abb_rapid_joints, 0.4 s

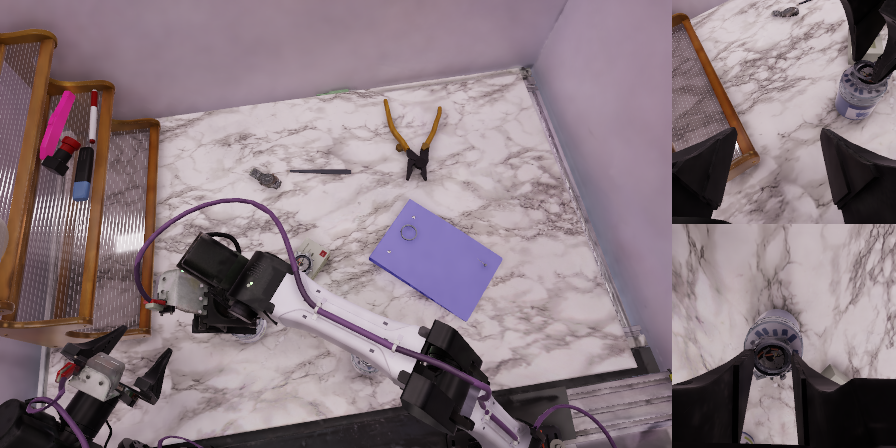R joints 58 129 119 -54 -15 -28, 244 153 108, -2 50 -86, 100 1 -2, 33. L joints 45 17 15 -30 68 38, 199 296 143, 88 -43 -20, -46 -88 -14, 78. Camera 74 -24 891, 39 -1 -92, -6 -100 -1
T_ROB_R: MoveAbsJ [58.4,129.1,119.0,-53.6,-15.5,-28.0], vmax, fine, tool0;
T_ROB_R: g_MoveTo 33.3;
T_ROB_L: MoveAbsJ [45.0,17.2,15.5,-30.0,68.3,38.2], vmax, fine, tool0;
T_ROB_L: g_MoveTo 77.6;

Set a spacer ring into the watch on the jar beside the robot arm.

T_ROB_R: MoveAbsJ [58.3,127.6,116.9,-53.0,-15.4,-28.0], vmax, fine, tool0;
T_ROB_R: g_MoveTo 27.4;
T_ROB_L: g_MoveTo 78.2;
